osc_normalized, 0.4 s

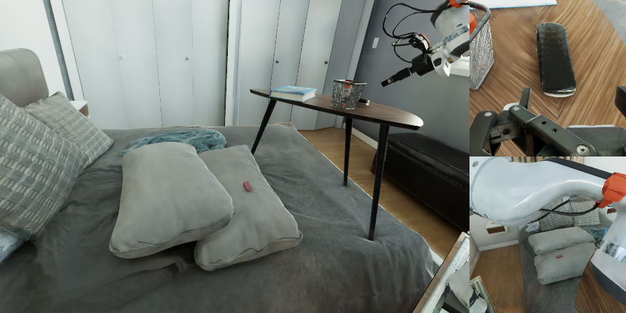R 526 -550 77, 77 11 -63, 16 -99 3, 89. Camera 87 623 231, 69 -58 -44, -63 -78 5

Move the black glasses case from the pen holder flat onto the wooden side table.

[-0.001, 0.000, -0.004, 0.009, 0.001, -0.007, -1.00]
